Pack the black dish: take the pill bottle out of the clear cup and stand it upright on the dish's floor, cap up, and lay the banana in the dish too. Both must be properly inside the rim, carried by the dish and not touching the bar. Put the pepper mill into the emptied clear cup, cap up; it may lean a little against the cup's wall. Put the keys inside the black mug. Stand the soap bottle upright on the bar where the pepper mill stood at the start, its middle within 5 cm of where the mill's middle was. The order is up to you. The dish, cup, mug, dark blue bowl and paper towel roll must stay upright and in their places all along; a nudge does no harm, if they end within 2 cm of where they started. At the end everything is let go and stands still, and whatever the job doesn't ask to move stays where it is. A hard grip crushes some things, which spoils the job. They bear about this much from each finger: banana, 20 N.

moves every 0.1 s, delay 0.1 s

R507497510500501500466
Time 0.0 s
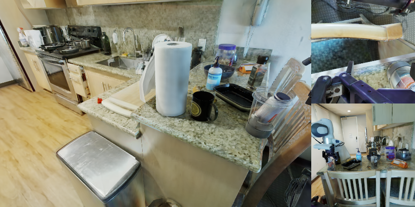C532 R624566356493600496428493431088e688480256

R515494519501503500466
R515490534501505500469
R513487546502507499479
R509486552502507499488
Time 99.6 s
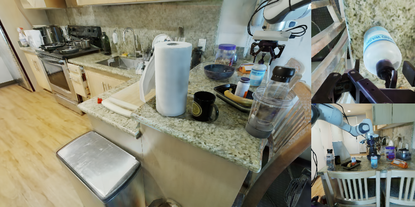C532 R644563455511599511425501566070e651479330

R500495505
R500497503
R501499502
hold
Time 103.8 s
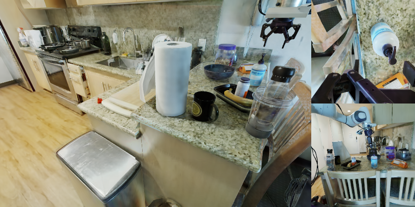C532 R647541449512598513424500565071e653474320

hold
hold
hold
hold
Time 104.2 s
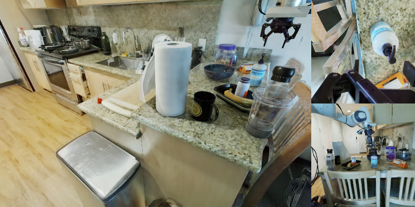C532 R647540449512598513424500565071e653474320

hold
hold
hold
hold
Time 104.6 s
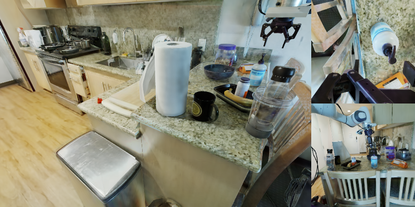C532 R647540449512598513425500566071e653474320

hold
hold
hold
hold
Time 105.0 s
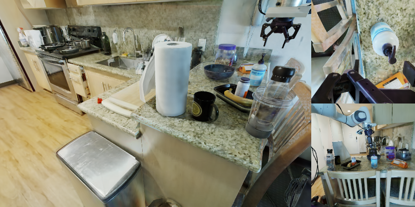C532 R647540449512598513425500566071e653474320

done
